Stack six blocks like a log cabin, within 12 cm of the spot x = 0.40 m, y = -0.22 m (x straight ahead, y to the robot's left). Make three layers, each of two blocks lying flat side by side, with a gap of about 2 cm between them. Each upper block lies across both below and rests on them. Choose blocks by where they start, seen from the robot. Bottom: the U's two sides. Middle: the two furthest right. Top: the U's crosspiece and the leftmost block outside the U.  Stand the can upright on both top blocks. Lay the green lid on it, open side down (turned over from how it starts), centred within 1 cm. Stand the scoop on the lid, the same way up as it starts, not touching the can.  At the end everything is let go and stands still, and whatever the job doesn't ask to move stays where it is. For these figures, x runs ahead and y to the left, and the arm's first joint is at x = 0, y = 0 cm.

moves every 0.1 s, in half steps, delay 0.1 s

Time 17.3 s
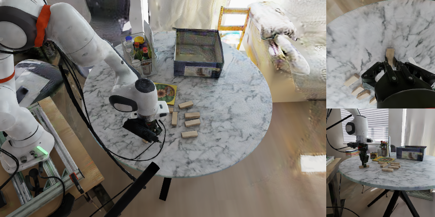C553 R482732387499600500414500550024e405581388

hold
R498498499500500500514
R498498499500500500511
R498498499500500500511
hold
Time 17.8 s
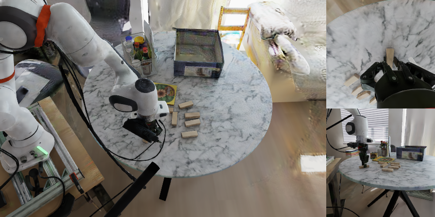C553 R482732387499600500414500550034e405581388

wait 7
R501472503500496500500
R502446505500494500500
R517408520502482501500
R529380531501474503500
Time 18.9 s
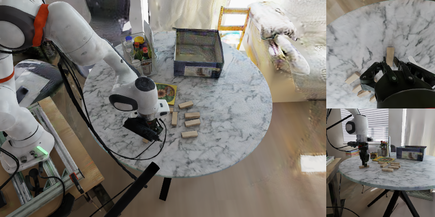C553 R483729387500600500413500549035e403580387

R544388546501468503500
R554408553499468502500
R556436556499466502500
R562470559498468504506
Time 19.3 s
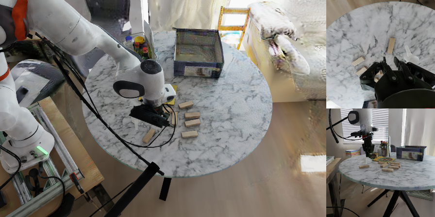C553 R491713394501600501407501537035e397576384

R567492562497468505506
R573506563495468504505
R557516546495476504500
R558524544495476504500
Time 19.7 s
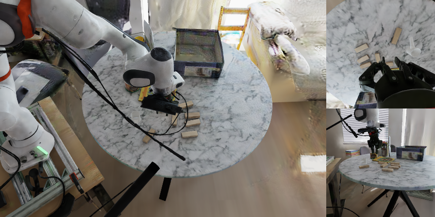C553 R499708403502600502403501525042e400578387

R556526540495476506500
R557524541495476504500
R555522538495478504500
R547522531495482504500
